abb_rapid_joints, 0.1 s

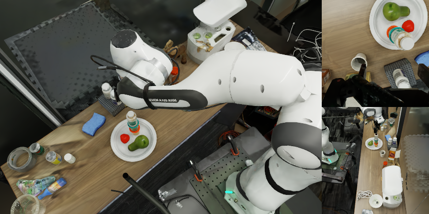R joints 17 0 11 -121 -2 122 34, 489 245 262, 2 -1 -100, 12 99 -1, 83. Camera 55 379 1046, 40 -23 -89, -50 -87 -1
MoveAbsJ [16.7,0.2,10.5,-120.9,-2.4,121.9,34.3], vmax, fine, tool0;
g_MoveTo 83.0;

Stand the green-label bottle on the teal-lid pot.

MoveAbsJ [16.6,-0.2,10.4,-120.1,-0.6,119.2,32.7], vmax, fine, tool0;
g_MoveTo 82.6;
